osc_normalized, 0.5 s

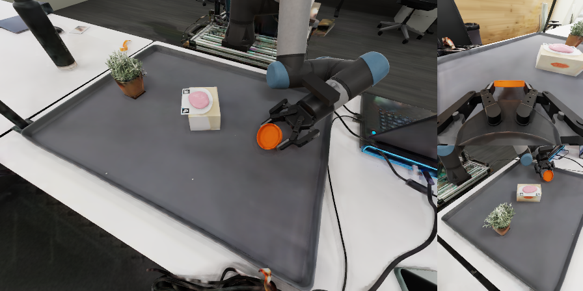R 573 321 38, 65 -55 -52, -65 -76 0, 68. Camera 921 311 408, -55 -24 -80, -43 90 3

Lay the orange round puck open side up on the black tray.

[-0.020, 0.019, -0.030, 0.001, -0.002, -0.004, -0.95]
